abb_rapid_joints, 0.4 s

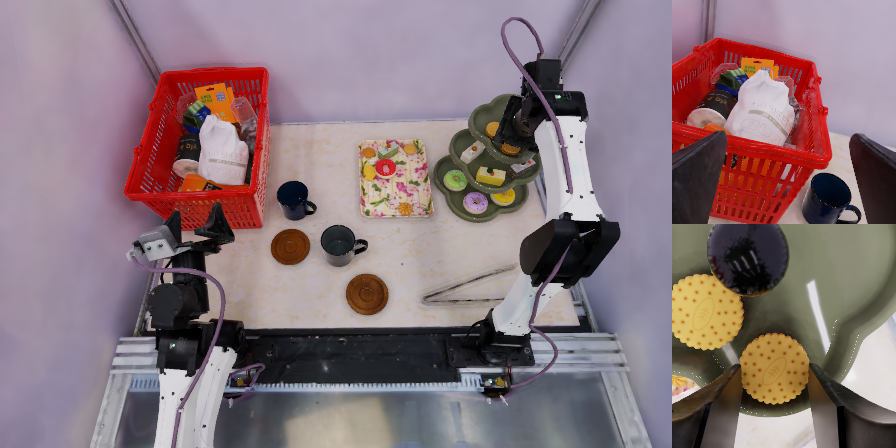R joints -5 101 113 -64 13 17, 422 -365 272, 56 -26 -79, -43 -90 0, 45. L joints -6 5 27 -3 -14 -10, 206 323 345, 94 15 31, 7 -97 25, 86. Camera -170 27 954, 49 3 -87, 0 -100 -4
T_ROB_R: MoveAbsJ [-4.8,101.3,112.5,-63.8,12.8,16.6], vmax, fine, tool0;
T_ROB_R: g_MoveTo 44.8;
T_ROB_L: MoveAbsJ [-5.5,4.6,27.3,-2.8,-13.8,-10.3], vmax, fine, tool0;
T_ROB_L: g_MoveTo 86.2;

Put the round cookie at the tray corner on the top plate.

T_ROB_R: MoveAbsJ [-4.7,101.8,112.8,-63.8,12.8,16.5], vmax, fine, tool0;
T_ROB_R: g_MoveTo 40.4;
